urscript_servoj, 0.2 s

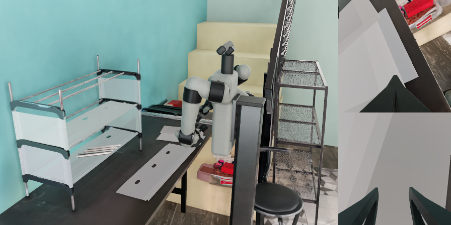R joints 37 57 33 -109 24 32 -41, 344 -461 18, 53 20 -82, 35 -94 0, 37. L joints -8 1 -80 -78 -33 16 -21, 226 -293 16, 7 -77 -64, -85 29 -44, 0. Camera -382 1612 943, 36 -87 -34, -92 -38 0
servoj([0.6480, 0.9896, 0.5707, -1.8960, 0.4216, 0.5529, -0.7104]) # right
rq_move(150) # right
servoj([-0.1401, 0.0226, -1.3941, -1.3625, -0.5811, 0.2868, -0.3597]) # left
rq_move(255) # left

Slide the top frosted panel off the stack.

servoj([0.6869, 1.0084, 0.6125, -1.8233, 0.4143, 0.5016, -0.7549]) # right
rq_move(149) # right
